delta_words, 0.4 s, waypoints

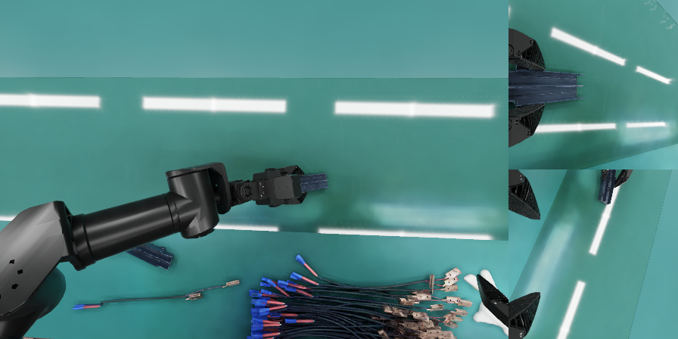R 434 504 -152, -21 82 53, 94 1 35, 92. L 95 704 0, 71 70 8, 11 0 -99, 45. Camera 725, -6 100 6, 100 6 0

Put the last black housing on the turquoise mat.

L left 30 up 72 near 23 cw 7 close 45
